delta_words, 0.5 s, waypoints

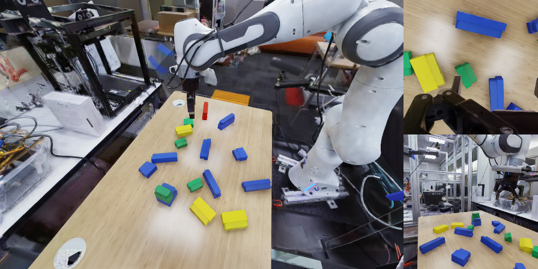R -24 459 576, 8 98 -17, 2 -17 -98, 88. Camera 696, 3 72 69, 100 -4 0

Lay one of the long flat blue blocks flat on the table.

R left 144 down 157 near 65 tipnear 11 ccw 5 tipleft 3
